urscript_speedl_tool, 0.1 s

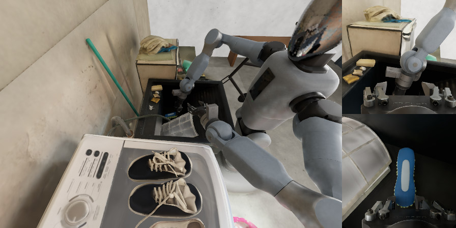R 38 966 756, -25 95 -20, -35 11 93, 33. L 132 595 548, -21 38 90, 97 -1 23, 66. Camera 1015, 0 79 62, 100 0 0

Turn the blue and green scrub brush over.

speedl(in_tool([0.029, -0.031, -0.228, 0.27, 0.06, -0.57]), a=5) # right
rq_move(205) # right
speedl(in_tool([0.000, 0.000, 0.000, 0.00, 0.00, 0.00]), a=5) # left
rq_move(92) # left
